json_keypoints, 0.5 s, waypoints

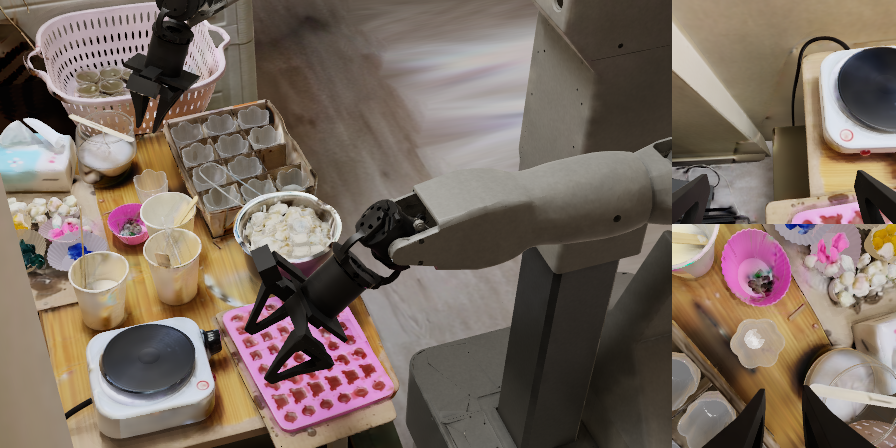R 640 -239 144, 38 16 -91, 81 -54 24, 22. L 599 278 166, 78 7 -62, -2 -99 -14, 89. Base. Head -9 58. Camera 793 1135 1173, -23 -70 -68, -95 32 0
{"right": {"points": [593.9, -259.0, 253.6, 622.7, -228.0, 139.3, 656.8, -250.8, 149.6]}, "left": {"points": [504.7, 269.6, 239.8, 597.5, 223.8, 158.1, 599.9, 332.0, 173.4]}, "base": [0.0, 0.0, 0.000], "head": [-0.150, 1.007]}

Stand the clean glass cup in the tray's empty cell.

{"right": {"points": [630.3, -245.2, 254.3, 634.1, -225.2, 134.1, 674.5, -237.0, 141.0]}, "left": {"points": [504.4, 269.7, 239.4, 597.5, 223.9, 158.1, 599.9, 332.1, 173.3]}, "base": [-0.1, -0.6, 0.000], "head": [-0.150, 1.011]}
